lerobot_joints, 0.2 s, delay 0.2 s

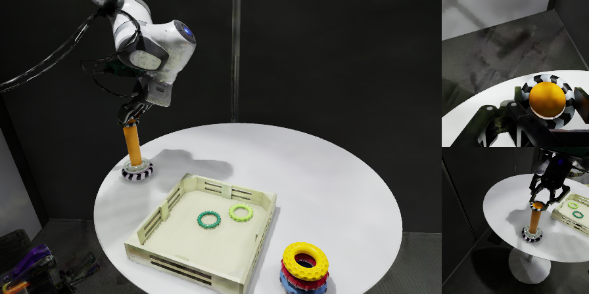R joints 29 25 -16 -109 53 114 52, 537 291 195, -24 60 -77, 93 38 0, 60. Camera 175 -487 548, 61 63 -48, 72 -70 0
{"j1.pos": 29.5, "j2.pos": 24.6, "j3.pos": -16.1, "j4.pos": -109.2, "j5.pos": 52.9, "j6.pos": 114.0, "j7.pos": 52.0, "grip.pos": 68}

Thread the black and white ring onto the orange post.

{"j1.pos": 28.6, "j2.pos": 32.3, "j3.pos": -14.4, "j4.pos": -108.3, "j5.pos": 57.5, "j6.pos": 117.9, "j7.pos": 45.3, "grip.pos": 23}
